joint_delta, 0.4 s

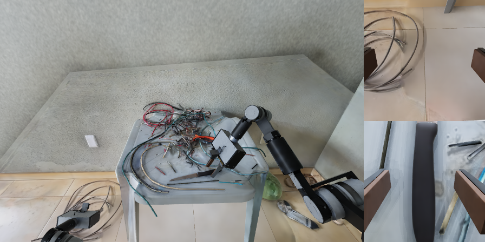R joints 161 -91 -113 -51 54 111 -71, 642 -119 27, -11 46 -88, 97 23 0, 51. L joints -81 -89 104 -100 15 45 -19, 635 455 -257, 74 -1 -67, -1 -100 0, 74. Torso joints 406. Base. Camera 125 1 590, 85 0 -53, 0 -100 -1

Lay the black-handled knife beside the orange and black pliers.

R500500499503500499495479 B500500500
